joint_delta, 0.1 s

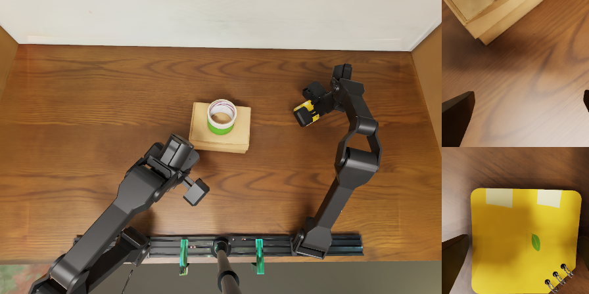R joints -14 130 98 -48 -11 -45, 462 -336 19, 21 14 -97, 52 -86 -1, 86. L joints -35 63 52 -54 0 9, 207 105 156, 34 -24 -91, -68 -73 -7, 86. Camera 23 38 895, 33 -5 -94, -2 -100 4

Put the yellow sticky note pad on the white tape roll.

R501507500506501501500
